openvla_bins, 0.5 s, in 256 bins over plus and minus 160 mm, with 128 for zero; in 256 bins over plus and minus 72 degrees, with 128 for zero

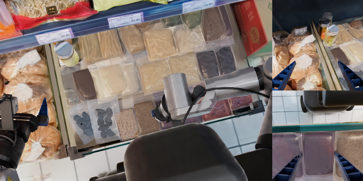R 119 87 1081, 2 26 97, -97 22 -4, 72. L -332 32 893, 3 -71 71, 100 5 1, 101. Camera 1099, 0 -17 -98

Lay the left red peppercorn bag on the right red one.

128 128 128 128 128 128 87 128 128 128 128 128 128 255
